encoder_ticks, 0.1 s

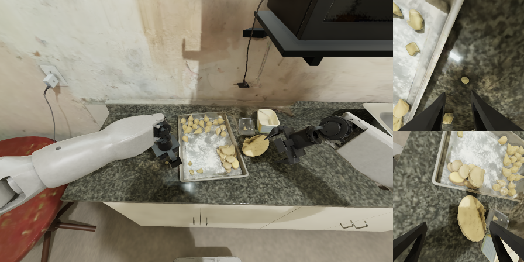R joints -15 -62 24 117 6 -11 69, 491 -231 173, 20 49 -85, 89 26 36, 89. L joints 62 52 -84 -102 -22 -7 78, 529 188 69, 0 0 -100, -52 86 0, 35. Torso joints -81. Base. Head 0 50. Camera 163 62 691, 64 0 -77, -1 -100 -1
1872,1343,2326,3379,2116,1921,2831,89,2758,2635,1093,887,1794,1968,2937,35,-81,0,0,2048,2048,2618

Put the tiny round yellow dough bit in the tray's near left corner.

1872,1343,2326,3379,2116,1921,2831,89,2746,2649,1095,901,1794,1983,2918,30,-81,0,0,2049,2048,2620
